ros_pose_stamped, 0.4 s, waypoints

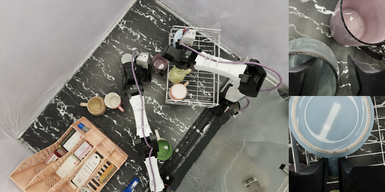R 358 -342 111, 32 -70 -64, -89 -45 4, 15. L 435 -159 57, 6 -81 -59, -92 -28 28, 39. Camera 278 68 1057, 9 -10 -99, -78 -62 0
right_pose: {position: {x: 0.3576, y: -0.3416, z: 0.1106}, orientation: {x: 0.775, y: -0.470, z: 0.350, w: 0.238}}
right_gripper: {position: 0.0153}
left_pose: {position: {x: 0.4354, y: -0.1595, z: 0.0566}, orientation: {x: 0.751, y: -0.480, z: 0.274, w: 0.362}}
left_gripper: {position: 0.0393}

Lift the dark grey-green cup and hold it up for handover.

right_pose: {position: {x: 0.3594, y: -0.3366, z: 0.0974}, orientation: {x: 0.782, y: -0.469, z: 0.341, w: 0.229}}
right_gripper: {position: 0.0005}
left_pose: {position: {x: 0.4390, y: -0.1609, z: 0.0752}, orientation: {x: 0.746, y: -0.481, z: 0.293, w: 0.355}}
left_gripper: {position: 0.0402}
